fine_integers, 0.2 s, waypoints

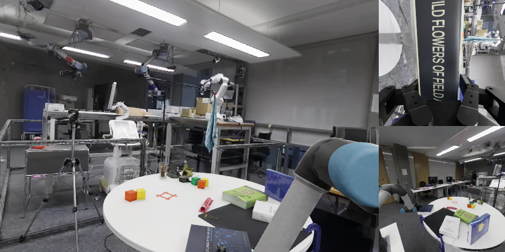R 530 320 25, 65 -72 -22, 15 -16 98, 51. Camera 74 917 530, 74 -67 -6, -66 -75 7
52996,31989,2498,17028,6553,5213,5058

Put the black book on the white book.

53193,31914,4367,17042,6532,5245,1055
